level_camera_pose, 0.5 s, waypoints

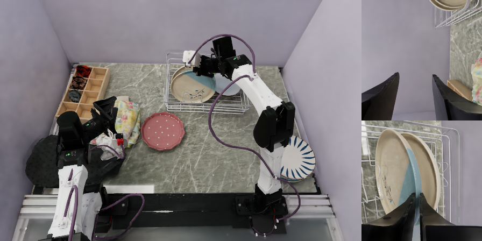R 102 741 694, -66 61 44, 7 -53 85, 8. L -196 686 467, 69 12 71, 0 99 -17, 50. Camera 964, 4 86 52, 100 -4 0
R526685424434561544507447585008 L451672367569512571500599483050

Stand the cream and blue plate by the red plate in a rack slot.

R526686423434563542506449586000
